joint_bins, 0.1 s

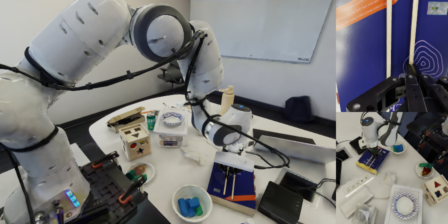R joints -32 54 5 -104 -9 158 -43, 551 -269 56, 0 1 -100, -36 93 1, 4. Camera -11 -472 650, 63 64 -44, 71 -71 -2

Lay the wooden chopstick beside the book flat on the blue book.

128 128 128 128 128 128 128 0
